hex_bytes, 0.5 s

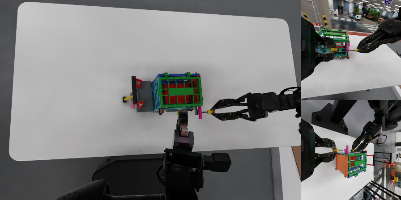R 356 708 82, -70 72 -6, -8 0 100, 12. L 235 708 71, 23 67 70, 6 71 -70, 15. Camera 843, 17 97 16, 98 -18 0

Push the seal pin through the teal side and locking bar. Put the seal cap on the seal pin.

86080A85B800800800FFF800800800800800800FFF
